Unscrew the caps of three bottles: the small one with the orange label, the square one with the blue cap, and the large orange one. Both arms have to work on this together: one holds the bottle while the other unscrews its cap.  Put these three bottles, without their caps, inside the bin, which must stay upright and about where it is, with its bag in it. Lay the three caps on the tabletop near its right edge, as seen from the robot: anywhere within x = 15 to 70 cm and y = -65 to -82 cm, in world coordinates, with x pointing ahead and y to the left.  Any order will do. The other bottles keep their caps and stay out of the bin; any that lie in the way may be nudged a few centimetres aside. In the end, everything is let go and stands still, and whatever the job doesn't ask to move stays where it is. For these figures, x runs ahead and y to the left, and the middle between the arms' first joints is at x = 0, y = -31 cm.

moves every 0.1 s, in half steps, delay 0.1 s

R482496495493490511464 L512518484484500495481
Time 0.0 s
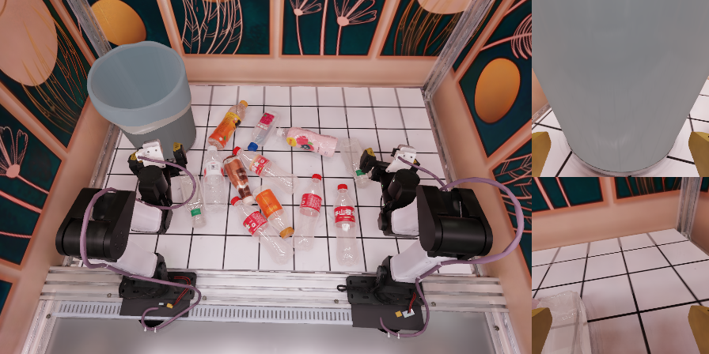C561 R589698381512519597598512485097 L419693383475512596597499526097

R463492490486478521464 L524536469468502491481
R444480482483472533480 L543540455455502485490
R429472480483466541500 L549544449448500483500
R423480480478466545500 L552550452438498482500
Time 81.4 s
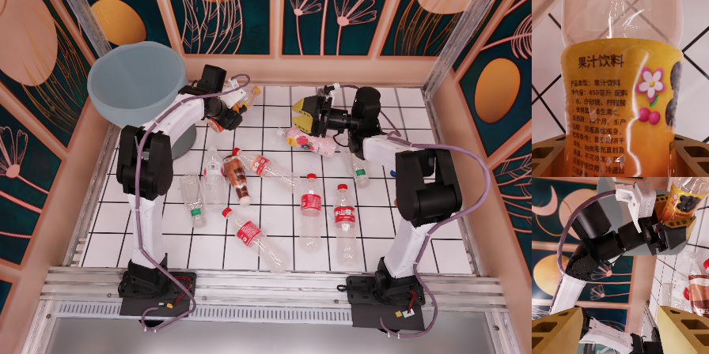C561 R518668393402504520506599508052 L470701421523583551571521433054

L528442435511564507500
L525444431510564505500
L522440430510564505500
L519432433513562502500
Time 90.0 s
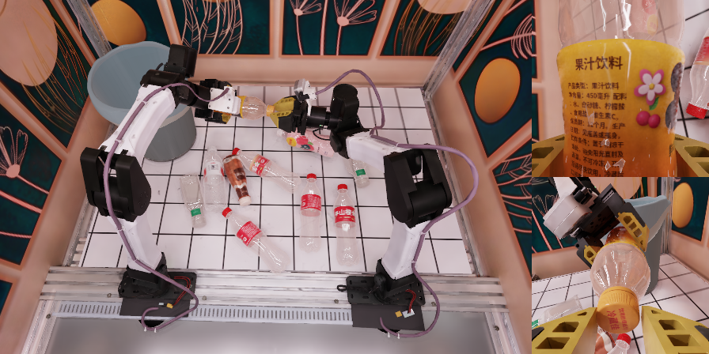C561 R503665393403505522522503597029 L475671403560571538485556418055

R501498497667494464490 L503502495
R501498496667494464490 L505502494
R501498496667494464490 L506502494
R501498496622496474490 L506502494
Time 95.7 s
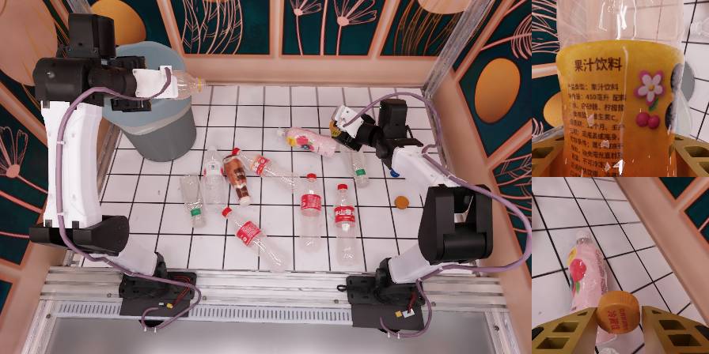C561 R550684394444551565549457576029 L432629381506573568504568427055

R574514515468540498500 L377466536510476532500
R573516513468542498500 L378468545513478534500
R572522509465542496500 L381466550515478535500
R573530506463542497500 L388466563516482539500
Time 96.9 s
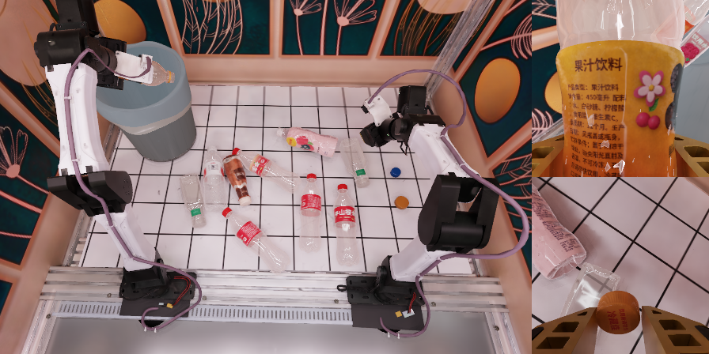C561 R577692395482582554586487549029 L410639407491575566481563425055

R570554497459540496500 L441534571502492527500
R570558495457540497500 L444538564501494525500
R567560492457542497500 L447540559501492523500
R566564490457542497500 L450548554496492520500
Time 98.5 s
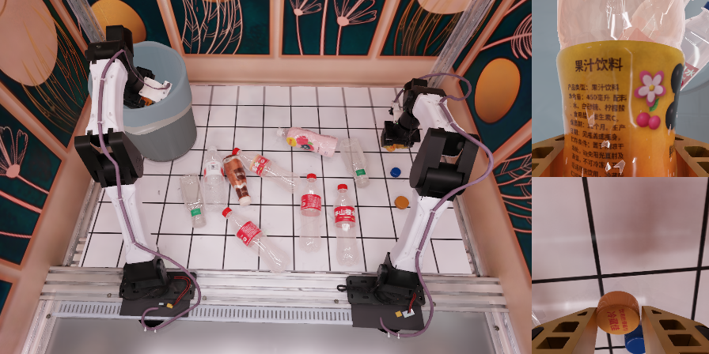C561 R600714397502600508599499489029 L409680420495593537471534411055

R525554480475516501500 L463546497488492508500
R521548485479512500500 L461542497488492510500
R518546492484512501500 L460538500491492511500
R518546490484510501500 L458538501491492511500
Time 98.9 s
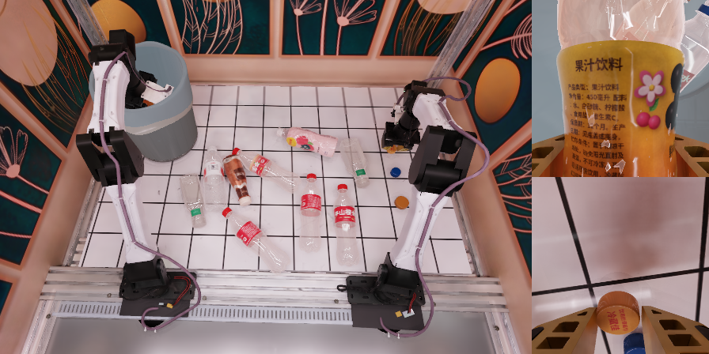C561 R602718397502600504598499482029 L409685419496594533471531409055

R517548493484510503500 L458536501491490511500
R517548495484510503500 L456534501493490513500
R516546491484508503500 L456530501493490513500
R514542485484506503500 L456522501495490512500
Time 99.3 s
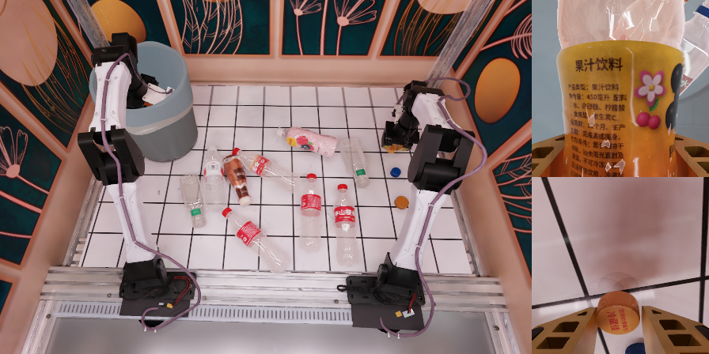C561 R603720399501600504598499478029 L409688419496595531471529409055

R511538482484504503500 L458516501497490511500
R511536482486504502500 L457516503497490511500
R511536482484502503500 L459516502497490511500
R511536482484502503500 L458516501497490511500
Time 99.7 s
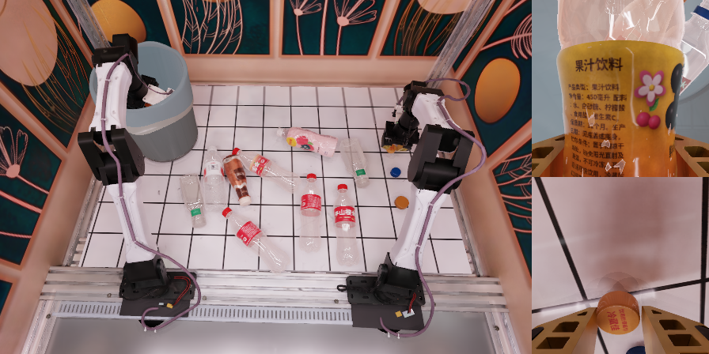C561 R603720399501600504597500477029 L409688419496595530471528408055

R509532482486502502500 L463512501497492511500
R505522484490500501500 L465506503499492511500
R501508491 L469502501501494510500
R500504492 L478496503502496508500
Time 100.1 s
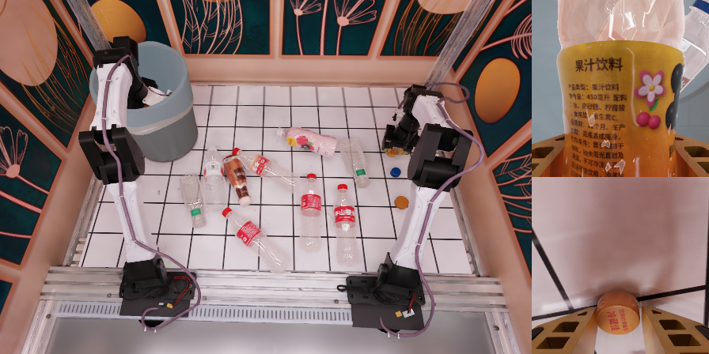C561 R604724398500600499597500476029 L407691419494596528472525407055

R500504492 L489492504504498505500
R500504494 L497492505
R501504496 L500492506
R501504497 L501492504
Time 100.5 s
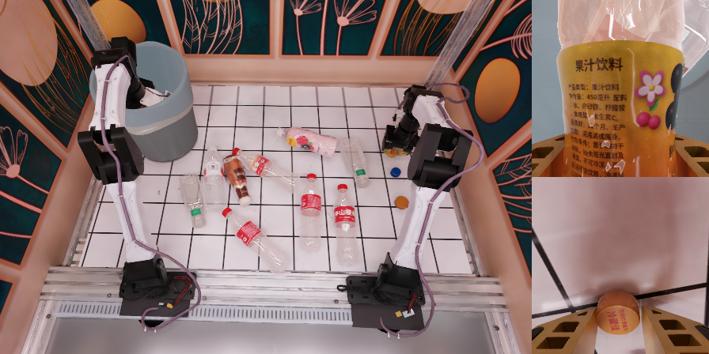C561 R604724397500600498597500476029 L404691419490596528473524407055

R501504497 L503494503
R501504497 L503494503
R501504497 L503494501
R501504497 L502494499
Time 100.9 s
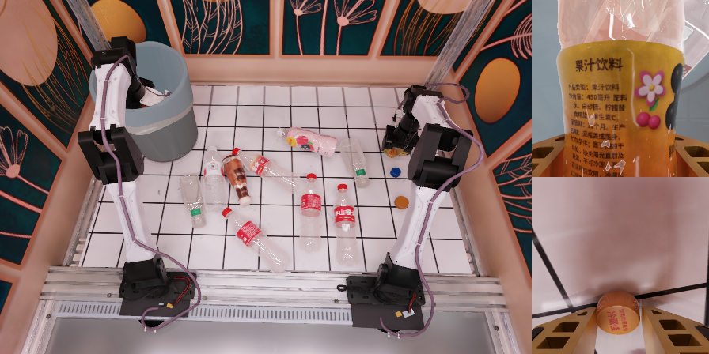C561 R604724397500600498597500476029 L404691419490595528473525407055

R501504497 L502496499
R501504497 L502496499
R501504497 L502496499
R501504497 L502496499
R501504497 L502496499
R501504497 L502496499
L502496499
R501504497 L502496499
R501504497498500501522 L502496499500500500526
R499502498498500501522 L502496499500500500526
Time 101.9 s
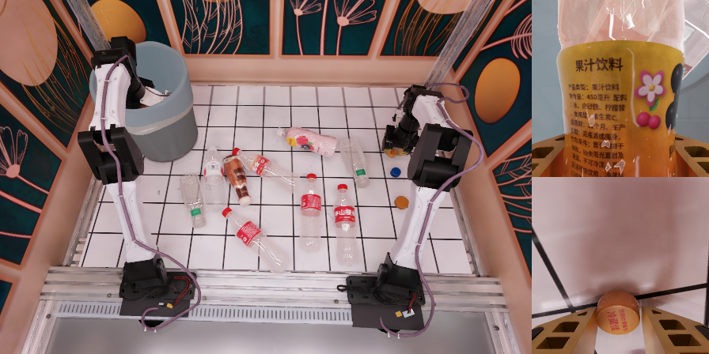C561 R604725397500600497597499476038 L404691419490595529473525407066

R498498501500500500513 L502496499500500500514
R493496504 L502496499
R493496504 L502496499
R495496504
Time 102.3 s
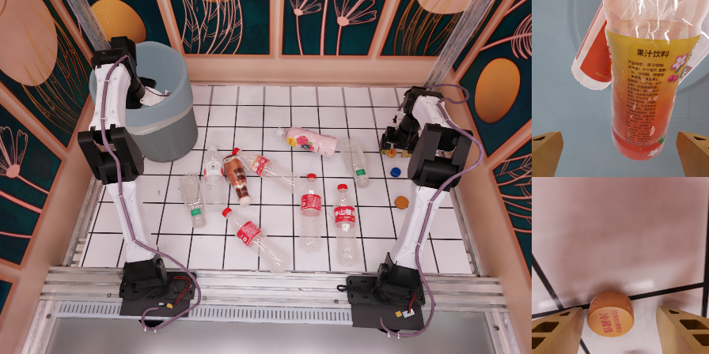C561 R605725396501600496597498476050 L404691419490595529473525407080

R492484494499500503500 L503470516513500500500
R491472484495502504500 L504446534525500499500
R489464478493502504500 L506430544533500498500
R493450490 L507410548541500498500
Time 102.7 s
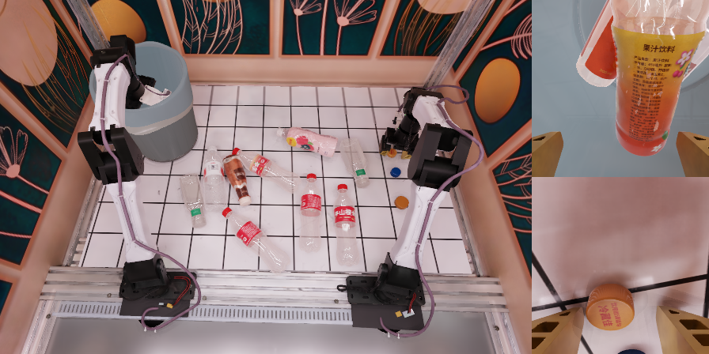C561 R604725393500600491597498476050 L404688421490594533473529408080

R495436504505502503500 L508396546545500496500
R495430512511502503500 L507384544549500495500
R495420510514502504500 L513362527548502493500
R492406509518502503500 L520350510547504489500
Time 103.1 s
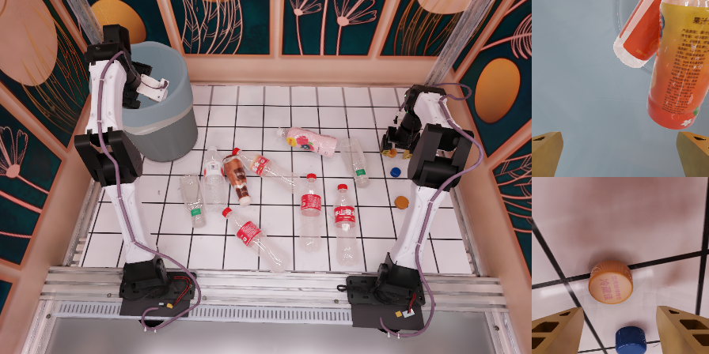C561 R604721392499599489597498476050 L404678426489588546472542414080

R493388519528500502500 L522352476537504492500
R496374526536500501500 L520356450528502495500
R498362534544500501500 L519366435523502499500
R500360540550500499500 L523388426515502502500
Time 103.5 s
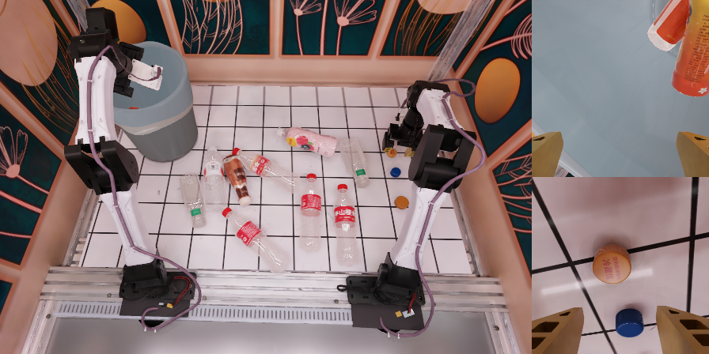C561 R604715392500600491597498476050 L406658422491579560470556422080

R499368538551500501500 L529416426509502501500
R501378535551500501500 L531436425504504501500
R501396523542500501500 L532460435
R499416511534500500500 L528478447498504501500
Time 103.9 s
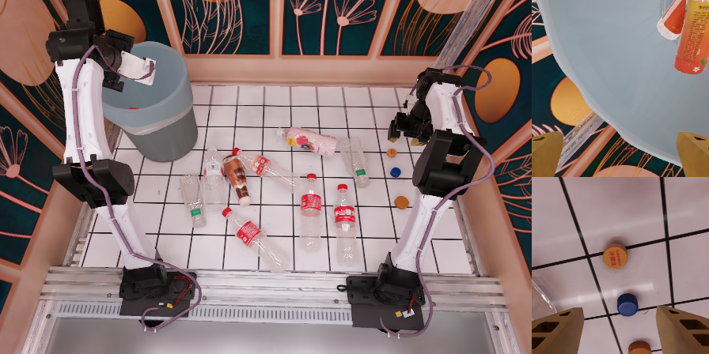C561 R605703394501600504597500476050 L409641412490574567469562428080

R497428505527500500500 L523490461
R495436504523500501500 L518496469496504499500
R497438509523500501500 L512498479
R498442513523500501500 L511496482500502500500
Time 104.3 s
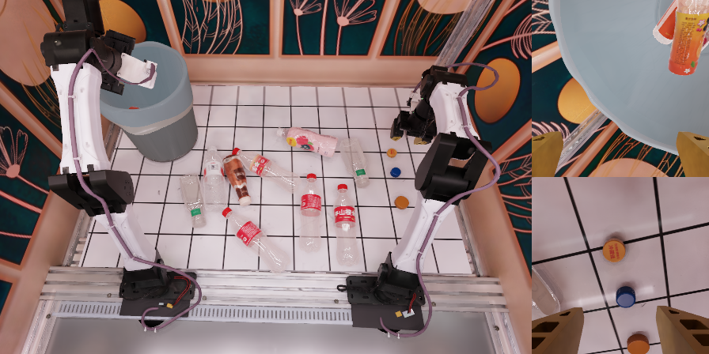C561 R605699392501600506597500476050 L412638406491574567468562428080

R498444513523500501500 L511490482
R498444513523500501500 L513484481504502501500
R498444513523500501500 L514482483506502500500
R498444513523500501500 L514484483506502500500
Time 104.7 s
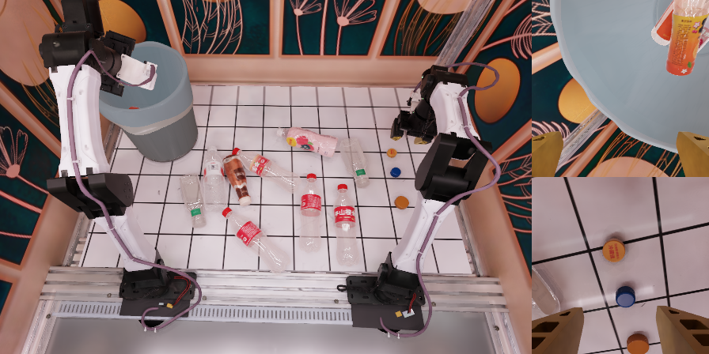C561 R605699392501600507597500476050 L413637404492573567467562429080

R496446514523500501500 L511484488506502500500
R496460514519500500500 L510488497506502500500
R497478511513500500500 L507492502
R499496509 L505496503
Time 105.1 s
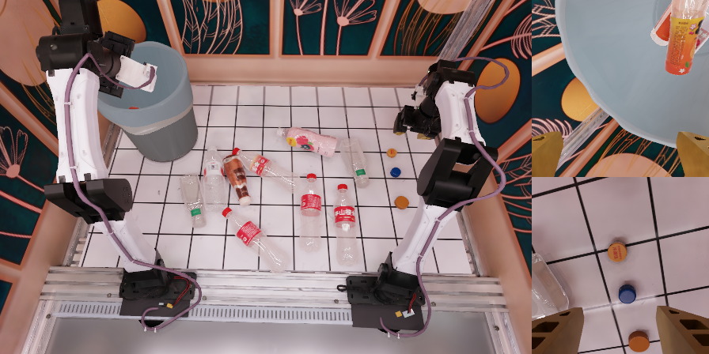C561 R605692393501599515597502476050 L414635402492573568467562429080

R499508504 L506496505
R501506502 L506496505
R501506502 L506490505
R500504500 L504488505506500500500
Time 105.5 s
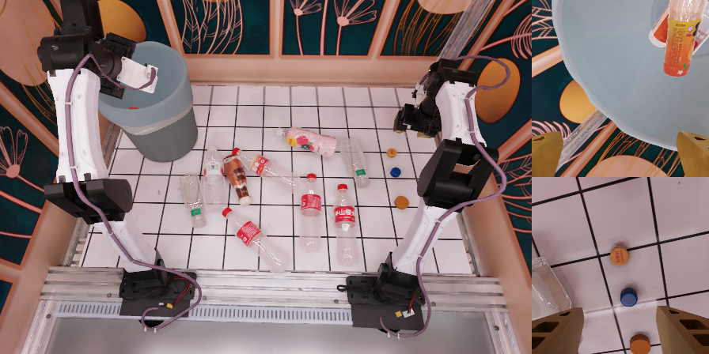C561 R605691393501599517597503476050 L414636402492573567467562429080

R500504500 L501490504
R500504500 L499494504
R500504500
R500504500
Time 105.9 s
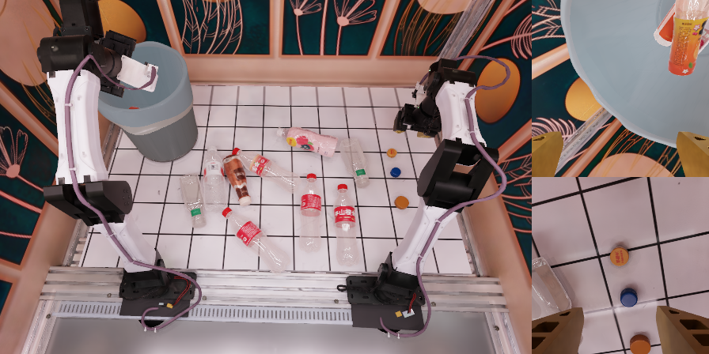C561 R605691393501598517597503476050 L415635402492571569466564431080

R500504500
R500504500
R500504500
R500504500
R500504500
R500504500
hold
R500504500
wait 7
L500504500
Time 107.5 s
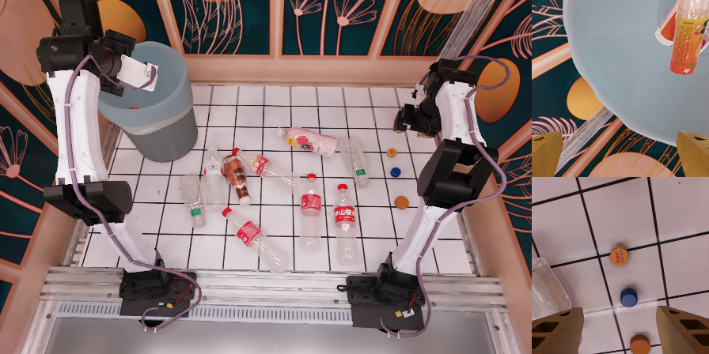C561 R605692394501599517597503476050 L415634402492571570466564431080

L500504500
L500504500
L500504500
L500504500
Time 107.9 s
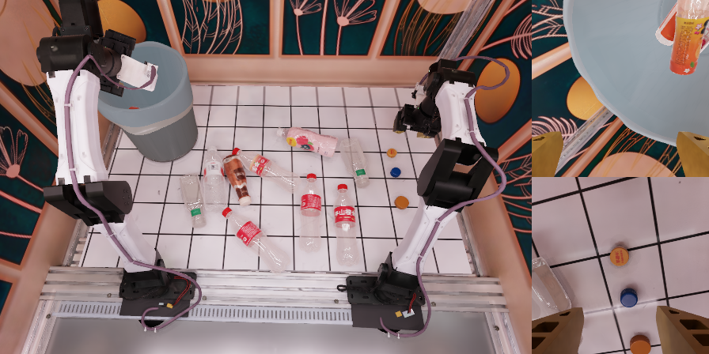C561 R605692394501599517597503476050 L415634402492571570466564431080

L500504500
L500504500
L500504500
L500504500
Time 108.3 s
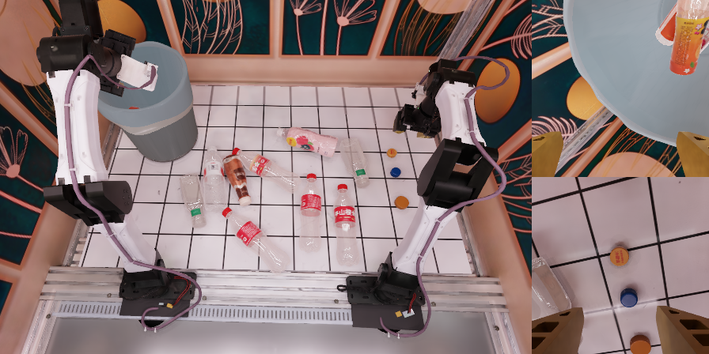C561 R605692394501599517597503476050 L415634402492571570466564431080

L500504500
L500504500
L500504500
L500504500
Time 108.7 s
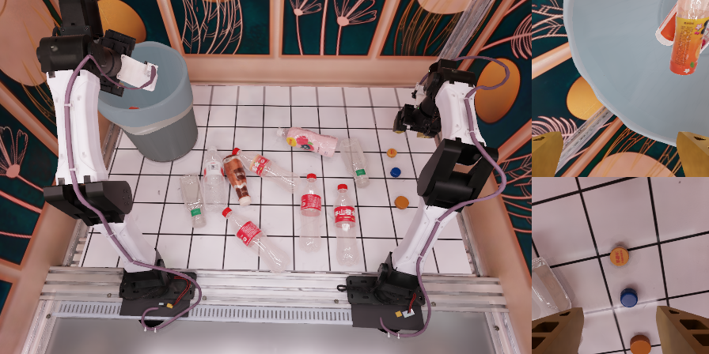C561 R605692394501599517597503476050 L415634402492571570466564431080

done
